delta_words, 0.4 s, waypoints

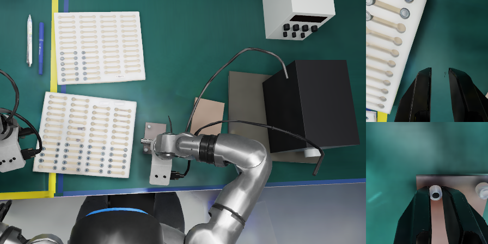R 80 830 66, 0 100 -1, -100 0 8, 10. L -268 771 93, 0 100 -1, -96 0 -27, 13. Camera 846, 17 97 17, 98 -17 0

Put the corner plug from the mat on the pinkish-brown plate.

R right 2 down 2 near 1 tipright 1 open 13 L right 0 tipaway 0 open 1
